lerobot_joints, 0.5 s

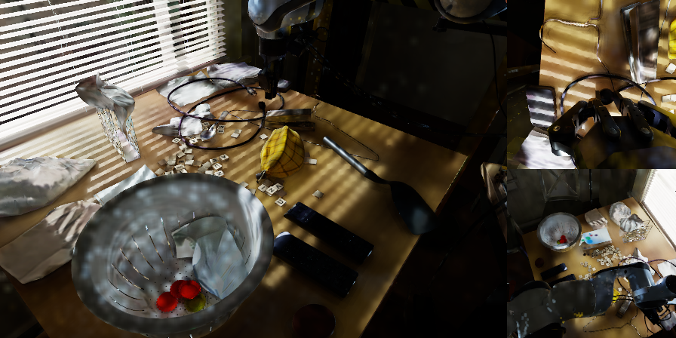R joints -23 64 -16 -57 17 120 -26, 658 -416 55, 0 0 -100, 19 98 0, 31. Camera 477 476 529, 19 -74 -65, -97 -26 1
{"j1.pos": -23.2, "j2.pos": 64.2, "j3.pos": -16.1, "j4.pos": -57.1, "j5.pos": 16.6, "j6.pos": 120.0, "j7.pos": -26.4, "grip.pos": 35}

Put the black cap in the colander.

{"j1.pos": -13.9, "j2.pos": 50.2, "j3.pos": -17.2, "j4.pos": -75.5, "j5.pos": 15.6, "j6.pos": 123.6, "j7.pos": -21.0, "grip.pos": 0}
